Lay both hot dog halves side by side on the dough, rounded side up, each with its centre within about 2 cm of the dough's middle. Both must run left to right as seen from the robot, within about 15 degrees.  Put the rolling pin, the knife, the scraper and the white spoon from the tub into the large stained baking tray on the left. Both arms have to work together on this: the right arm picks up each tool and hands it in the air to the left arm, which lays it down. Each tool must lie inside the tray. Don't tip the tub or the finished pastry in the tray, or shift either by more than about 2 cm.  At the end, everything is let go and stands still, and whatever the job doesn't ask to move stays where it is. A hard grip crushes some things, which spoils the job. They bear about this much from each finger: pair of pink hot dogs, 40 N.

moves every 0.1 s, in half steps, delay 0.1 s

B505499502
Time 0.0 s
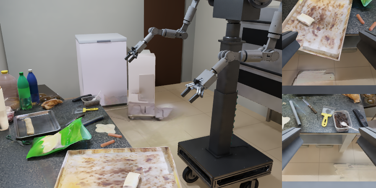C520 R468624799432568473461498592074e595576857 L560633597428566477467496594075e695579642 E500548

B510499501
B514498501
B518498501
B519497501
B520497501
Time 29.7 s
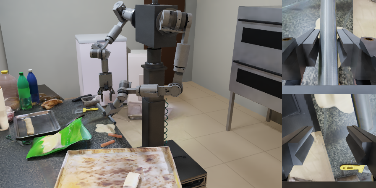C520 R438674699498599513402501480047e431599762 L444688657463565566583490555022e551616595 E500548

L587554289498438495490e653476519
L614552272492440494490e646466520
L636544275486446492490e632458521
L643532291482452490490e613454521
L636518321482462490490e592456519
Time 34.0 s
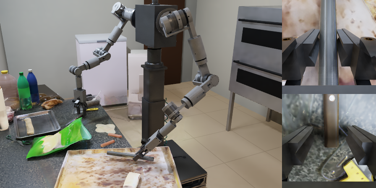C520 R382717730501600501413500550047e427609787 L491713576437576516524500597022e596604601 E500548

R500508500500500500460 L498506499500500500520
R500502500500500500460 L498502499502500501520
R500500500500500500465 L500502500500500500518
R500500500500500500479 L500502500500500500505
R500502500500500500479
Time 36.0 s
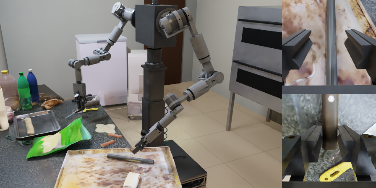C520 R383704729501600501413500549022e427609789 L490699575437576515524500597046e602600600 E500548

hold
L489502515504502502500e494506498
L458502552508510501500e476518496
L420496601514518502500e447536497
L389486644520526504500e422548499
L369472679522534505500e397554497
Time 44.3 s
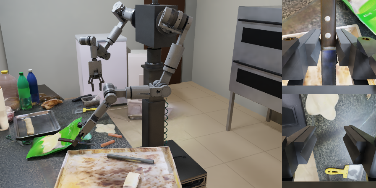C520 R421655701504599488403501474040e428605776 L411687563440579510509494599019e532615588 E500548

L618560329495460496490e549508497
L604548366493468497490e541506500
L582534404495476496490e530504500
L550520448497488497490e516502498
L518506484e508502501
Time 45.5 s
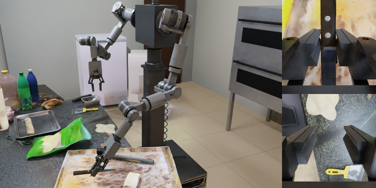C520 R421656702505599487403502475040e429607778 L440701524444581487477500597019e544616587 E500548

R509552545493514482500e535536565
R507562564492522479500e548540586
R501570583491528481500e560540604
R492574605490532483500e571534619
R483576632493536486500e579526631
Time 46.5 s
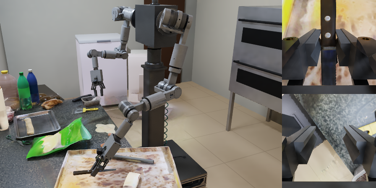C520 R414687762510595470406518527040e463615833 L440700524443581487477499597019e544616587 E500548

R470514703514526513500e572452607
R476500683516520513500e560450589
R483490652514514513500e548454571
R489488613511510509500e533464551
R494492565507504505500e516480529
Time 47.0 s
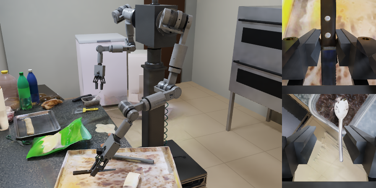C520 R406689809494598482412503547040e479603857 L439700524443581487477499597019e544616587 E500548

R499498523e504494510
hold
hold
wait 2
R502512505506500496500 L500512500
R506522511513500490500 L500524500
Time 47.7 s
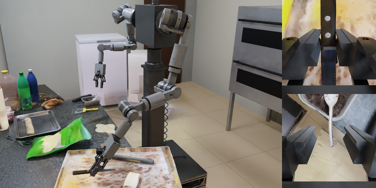C520 R406688815492599485412501548040e481601860 L439701524443581487477499597019e544616587 E500548

R505524513515498491500 L501528498
R501514507509498495500 L500516500
R502514505509500495500 L500516500
R504522510511500494500 L500524500
R505524513514498493500 L500526500
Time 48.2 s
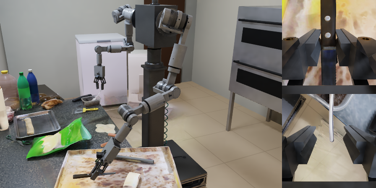C520 R407693818499600495412502547040e475604858 L439707524443581487477500597019e542616587 E500548

R501514507509500495500 L500516500
R498516499 L500514500
R500526500 L498520499
R500528500 L498524499
R501522498 L500518500
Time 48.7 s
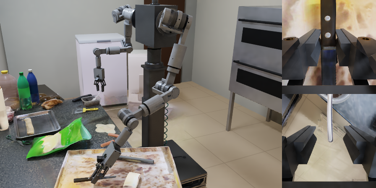C520 R407699820502600500412502547040e472606856 L439712524443581487477499597019e541616586 E500548

R501516498 L500512500
R500512500 L500512500
R500506500500500500461 L499506497500500500521
R500502500500500500461 L500502500500500500521
R500502500500500500474 L500502500500500500518
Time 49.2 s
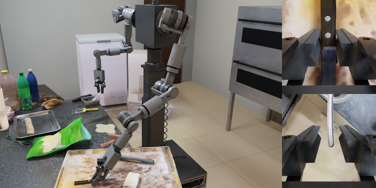C520 R408702820502600500412502547018e472606855 L439715524444582487477499597027e540616586 E500548

R500502500500500500493
R500502500500500500495
R500502500500500500495
R500500500500500500495
R500488500 L500488500
R500478500 L500476500
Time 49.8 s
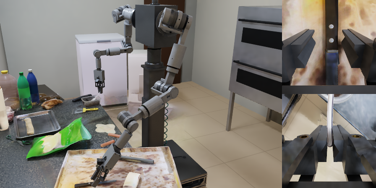C520 R408702819502600500412502547006e472606855 L439715524443581487477499597038e540616586 E500548

R500474500 L502474501
R500474500 L502476501
R498476499 L502478501
R497476501 L502476501
R499474502 L502476501
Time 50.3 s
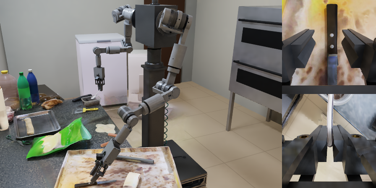C520 R408695819502600500411502546006e471605856 L439707524443581487477500597038e542616586 E500548

R500472500 L500476500
R500472500 L500474500
R500476500 L500476500
R500488500 L503488499
L502500501
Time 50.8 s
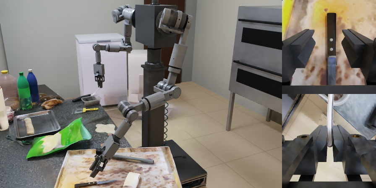C520 R408688819502600500411502546006e470605858 L438700523443581487477500597038e543616587 E500548

hold
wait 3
L491500516502504501500e497502503
L466496564503516497500e486502507
L439490628505534493500e470502514
L418476687505552493500e456500521
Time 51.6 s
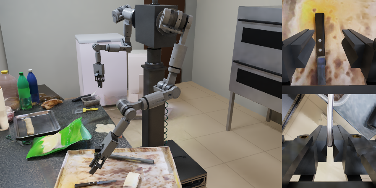C520 R408688819502600500411502546006e470605858 L435700534444583494486498599038e541616588 E500548

L414464731504566491500e444498524
L430450760502576490500e435496529
L455434772499584491500e430492536
L486426772497588492500e427488538
L515420750492590492500e428486541
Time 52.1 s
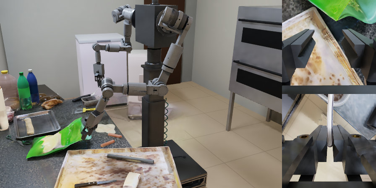C520 R408688819502600500411502546006e470605858 L418687600461587530553495585038e526615596 E500548

L543422721487590495500e430482542
L558426681486582496500e439480541
L565434639486572498500e447480538
L560446599485560500500e458482532
L548462566487546499500e467486525
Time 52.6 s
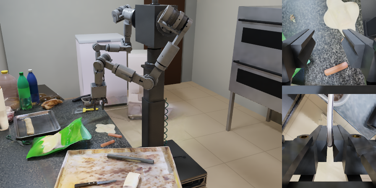C520 R408688819502600500411502546006e470605858 L431667651492593537597499524038e510610606 E500548

L527480533494526499500e481492514
L508494512497510501500e494498504
hold
hold
hold
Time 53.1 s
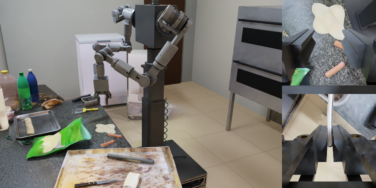C520 R408688819502600500411502546006e470605856 L436663658498594534600500507038e505608609 E500548

hold
R501506483498498499495e499506493
R506518431492496499495e490518472
R510528363483494495495e478534445
R516530303476488494495e464544415
R521522255474484495495e455548392
R532506225472478495495e443544372
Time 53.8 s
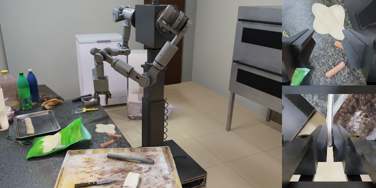C520 R411693786506599487409511540006e464611843 L436663658498594534600500506038e505608609 E500548

R540486204473472497495e434534357
R550464206475468502495e431520349
R558446225477464508495e436506349
R561438254484464513495e438490354
R558436290487466516495e442478365
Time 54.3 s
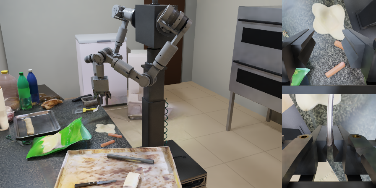C520 R425686711512594468402516510006e448617807 L436663658498594534600500506038e505608609 E500548

R549440327490470518495e451472384
R538450369492476518495e463470404
R527462407494482515495e475474431
R515478450498490510495e485484459
R505492483e494494484
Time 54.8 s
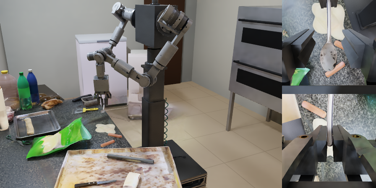C520 R436673674507593464401502487006e438611780 L436663658498594534600500507038e506608609 E500548

hold
hold
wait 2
L503512503
L503522508
L503528508e501500477
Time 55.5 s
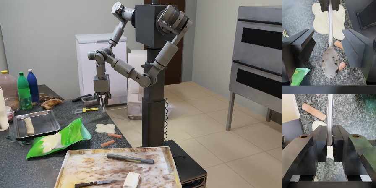C520 R437673673506593464401501486006e437610778 L436664658498594534600500507038e506608609 E500548

L502528510e498498469
L502528505
Re484498502 L502526505
Re482496501 L501524507
L501518507e496496479
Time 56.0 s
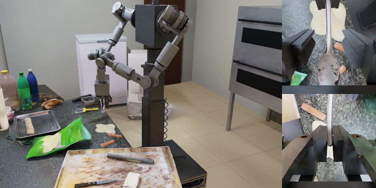C520 R437673673505593464401501486007e436610779 L437671660498594533600500507038e507609605 E500548

L501508503500500500461e493496475
L502504496500500500461
L500502500500498500475
L500502500501500498492
L500500500501500498492
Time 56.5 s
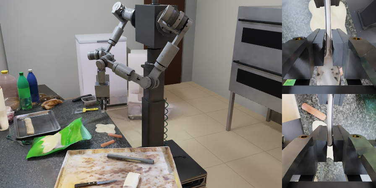C520 R437673673506593464401501486007e435610779 L437673660498594533600500507008e507608603 E500548

L499500502500500500492
R498500499500500500518
R500502500500500500518
R500502500500500500515
hold
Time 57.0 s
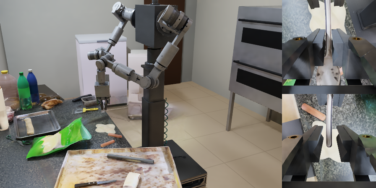C520 R437673673506593464401501486021e435610779 L437673660498594533600500507008e507608603 E500548

hold
hold
hold
R499490506500500500536 L501494494
R500482515500500500536 L502486486
R497480516500500500524 L503486484
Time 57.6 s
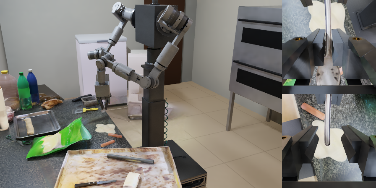C520 R436672674505593464401500486042e434610779 L437672660498594534600499506008e507608602 E500548

R497480516500500500507 L503486484e495494472
R499478517 L501486483e493492466
R497478516 L502486481
R498482514 L502488486
R499492508 L501494494
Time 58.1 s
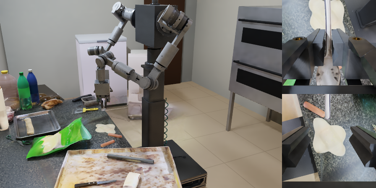C520 R436665678505593464401500486056e433610781 L438668656498594534600499506008e506607597 E500548

hold
hold
hold
L502506494503496499492e508504497
L513518486508490497492e529514493
L525534472513484495492e556524487
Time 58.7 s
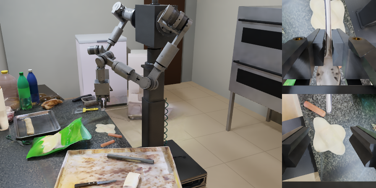C520 R436665679505593464401500486056e433610782 L438668654498594535600499509008e509608596 E500548

L537548455518476494492e584532481
L549560432520468493492e609534479
L563570403520462493492e629530477
L579576375518454494492e646522477
L598580346511450494492e657510482
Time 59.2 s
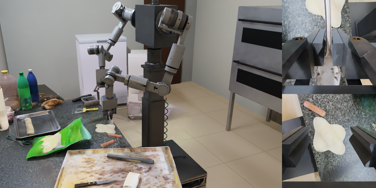C520 R435665679505593464401500486056e433610782 L450682635490586549593491536008e534614591 E500548

L617578321502450494492e659496485
L634568307495450496492e657482488
L650554299489452495492e652470490
L657538304483458495492e637462495
L654520320480464496492e616458497
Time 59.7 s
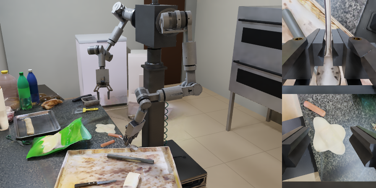C520 R436665679505593464401500486056e433610782 L483700585471588538567490574008e574612587 E500548

L638506348480472496492e593460500
L607498387484480496492e565468499
L563496433493488497492e536480498
L523500477e513494499
L503500497
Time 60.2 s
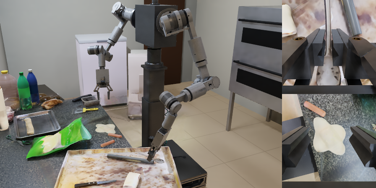C520 R436665679505593464401500486056e433610782 L511700554468593520550499586008e594603587 E500548

hold
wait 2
R491506505499510497500e508506506
R464520519498534490500e528518525
R426542547500566485500e556528548
R393570593503592482500e580534567
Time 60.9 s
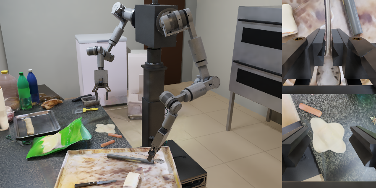C520 R430668682503593462400505506056e438612787 L511700554468593520550499587008e594603587 E500548

R372596652507606483500e595532584
R371616715513612486500e602524592
R388620763519610491500e601514589
R420604774523596497500e589504577
R453578743522574501500e570498560
